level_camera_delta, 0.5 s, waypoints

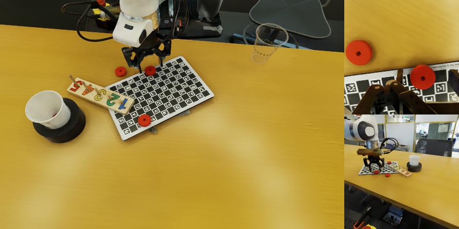R -66 518 430, 2 100 1, 93 -2 37, 64. Camera 543, 1 90 45, 100 -1 0

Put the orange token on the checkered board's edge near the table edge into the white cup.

R499500496499501502500
